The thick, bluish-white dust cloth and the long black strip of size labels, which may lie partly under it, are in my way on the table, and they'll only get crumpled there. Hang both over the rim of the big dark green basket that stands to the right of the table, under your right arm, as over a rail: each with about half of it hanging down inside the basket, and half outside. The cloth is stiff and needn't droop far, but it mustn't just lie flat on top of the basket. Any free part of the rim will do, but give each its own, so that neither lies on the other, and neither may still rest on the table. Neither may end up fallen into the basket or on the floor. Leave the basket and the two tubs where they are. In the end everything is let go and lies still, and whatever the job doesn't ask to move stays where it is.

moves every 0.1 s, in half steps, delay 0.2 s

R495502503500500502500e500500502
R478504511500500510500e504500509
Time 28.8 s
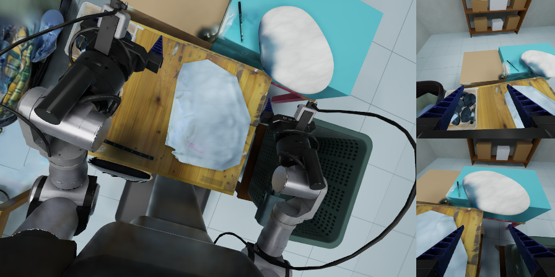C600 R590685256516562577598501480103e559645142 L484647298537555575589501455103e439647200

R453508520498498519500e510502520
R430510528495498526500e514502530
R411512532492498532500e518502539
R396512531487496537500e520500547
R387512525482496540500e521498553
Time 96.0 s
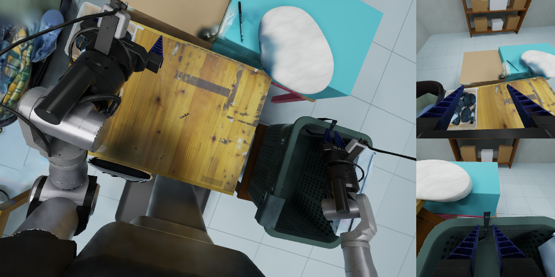C600 R645701231524558578596499471033e608611132 L484647298537555575589501455103e439647200

R495410503
R494412501
R494410501
R494448501
R496484501
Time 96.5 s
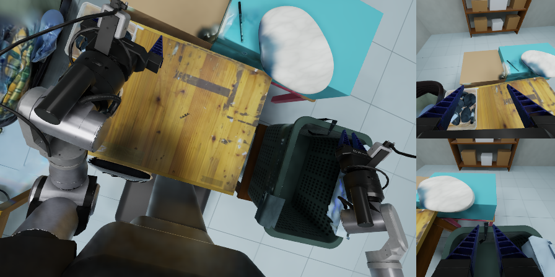C600 R645678231525558578595499470033e613595127 L484647298537555575589501455103e439647200

hold
hold
hold
hold
hold
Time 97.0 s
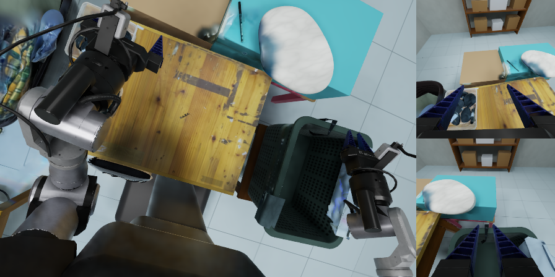C600 R645674231524558578596499471033e614590126 L484647298537555575589501455103e439647200

hold
hold
hold
hold
hold
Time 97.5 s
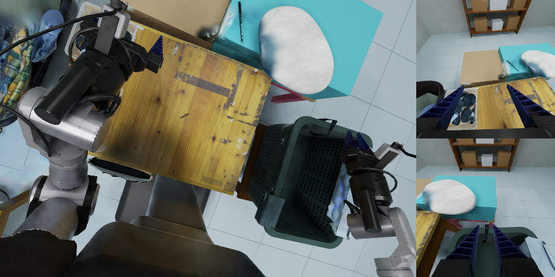C600 R644674231524558578596499471033e614590126 L484647298537555575589501455103e439647200

hold
hold
hold
hold
hold
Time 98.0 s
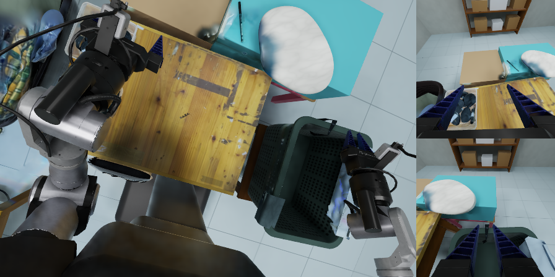C600 R644674231524558578596499471033e614590126 L484647298537555575589501455103e439647200

hold
hold
hold
hold
hold
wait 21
done
